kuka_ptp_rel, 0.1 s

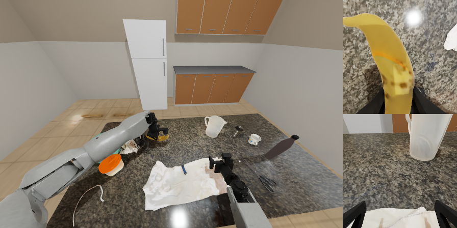R joints 30 -4 -4 125 -5 -27 0, 449 -259 119, 93 -1 -37, -1 -100 1, 90. L joints 52 42 -64 -90 -19 28 84, 602 151 136, -1 -14 -99, -97 22 -2, 31. Torso joints -275. Base. Camera 154 59 743, 77 -3 -64, -3 -100 1

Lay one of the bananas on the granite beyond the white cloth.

R: GRIP(89.4)
L: PTP_REL {A1 0.38, A2 -1.81, A3 -0.09, A4 1.60, A5 -0.34, A6 0.64, A7 -0.08}
L: GRIP(27.9)
